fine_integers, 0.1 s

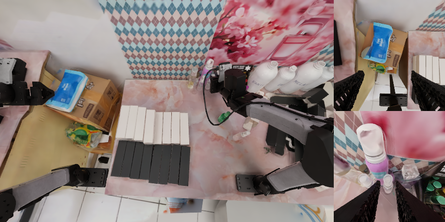R 478 -213 123, 84 16 -52, 20 -98 1, 31. L 274 445 314, 49 1 -87, 1 -100 0, 94. Camera 67 -3 705, 36 3 -93, 3 -100 -2
47804,-21342,12272,-26533,-2662,-14822,3130,27381,44475,31401,-30374,-180,-7925,9400

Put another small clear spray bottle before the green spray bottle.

48548,-21415,11138,-26410,-2633,-14944,3088,27374,44461,31420,-30378,-174,-7934,9400
